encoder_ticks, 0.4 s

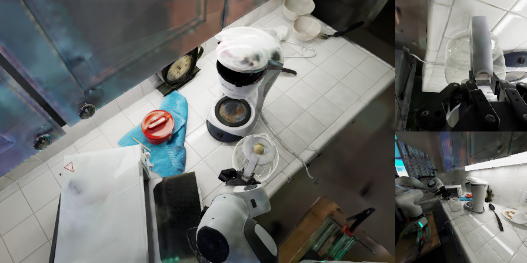R joints -46 -69 75 -164 26 135 69, 366 -42 128, 22 -69 -69, 95 30 1, 28. Camera 276 236 907, 34 -31 -89, -68 -73 -1
1524,1265,2900,182,2343,3587,2829,28

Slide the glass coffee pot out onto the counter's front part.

1524,1265,2900,182,2343,3587,2827,46
